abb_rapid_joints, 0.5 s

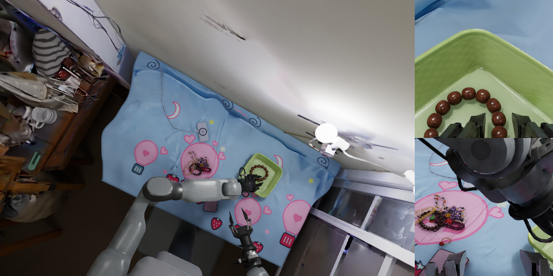R joints -20 6 -78 125 49 15 19, 324 -148 161, 63 57 -53, 67 -74 0, 60. L joints 6 -87 70 -58 -69 22 -10, 515 -223 24, 38 -55 -74, -82 -58 0, 31. Camera 492 89 1480, 7 3 -100, 43 -90 0
T_ROB_R: MoveAbsJ [-19.8,6.0,-77.8,125.0,48.7,14.6,18.8], vmax, fine, tool0;
T_ROB_R: g_MoveTo 59.8;
T_ROB_L: MoveAbsJ [6.4,-87.5,70.2,-57.7,-68.8,22.4,-10.1], vmax, fine, tool0;
T_ROB_L: g_MoveTo 31.4;

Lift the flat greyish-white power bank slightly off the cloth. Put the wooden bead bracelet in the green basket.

T_ROB_R: g_MoveTo 60.0;
T_ROB_L: MoveAbsJ [4.3,-82.9,68.9,-67.1,-70.6,25.9,-14.2], vmax, fine, tool0;
T_ROB_L: g_MoveTo 32.3;
